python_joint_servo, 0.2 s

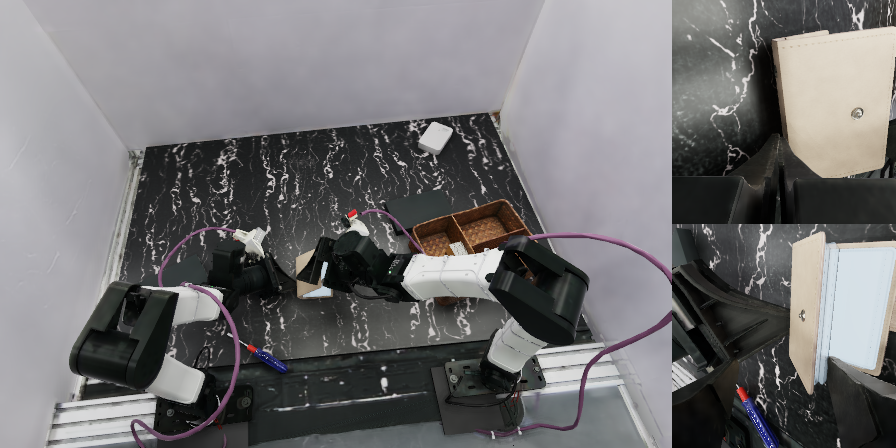R joints 54 92 44 12 4 63, 238 54 82, 53 61 -60, 4 -72 -70, 66. L joints -19 88 23 23 30 -37, 255 108 22, 44 -69 -58, -11 -68 73, 0. Camera -143 26 891, 54 -4 -84, -10 -99 -2
right.servo_j([0.943, 1.611, 0.765, 0.212, 0.066, 1.104])
right.gripper.move(0.066)
left.servo_j([-0.338, 1.535, 0.395, 0.403, 0.521, -0.652])
left.gripper.move(0.000)

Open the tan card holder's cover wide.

right.servo_j([0.940, 1.615, 0.762, 0.219, 0.079, 1.098])
left.servo_j([-0.338, 1.537, 0.390, 0.389, 0.516, -0.646])
